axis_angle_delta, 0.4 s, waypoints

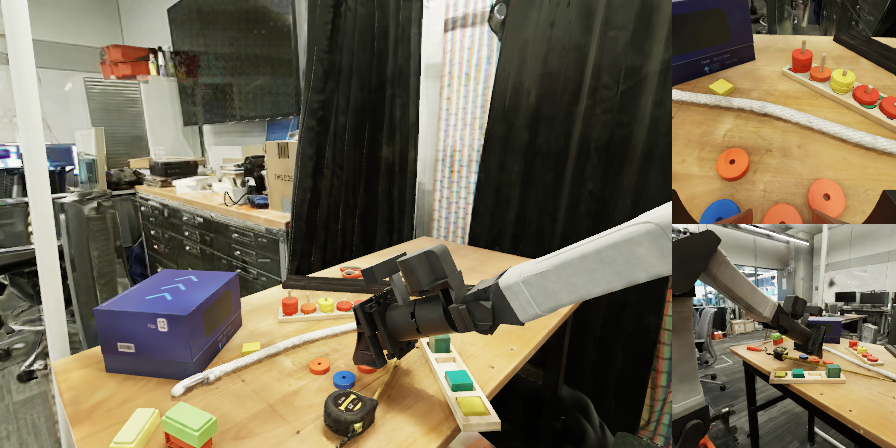R 447 60 28, 88 7 -47, 8 -100 -1, 51. Camera 67 476 393, 72 -66 -23, -68 -73 -2

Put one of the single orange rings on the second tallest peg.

position: -0.1 0.0 -1.4; rotation: -0.15 0.99 0.08 1.8; gripper: 5.0
